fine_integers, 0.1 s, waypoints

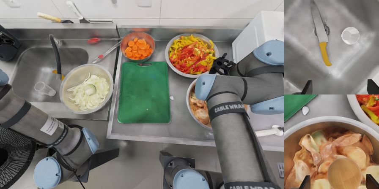R 409 -421 393, 4 4 -100, 82 -57 0, 87. L 573 712 408, 0 0 -100, -67 74 0, 88. Camera 152 -118 1020, 32 7 -94, 8 -100 -5
40935,-42081,39277,-27587,-14539,-820,8690,57275,71152,40778,11253,-29308,53,8760

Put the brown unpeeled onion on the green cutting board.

41290,-44741,38132,-27873,-14512,-105,8760,57243,71193,40829,11234,-29307,50,8760
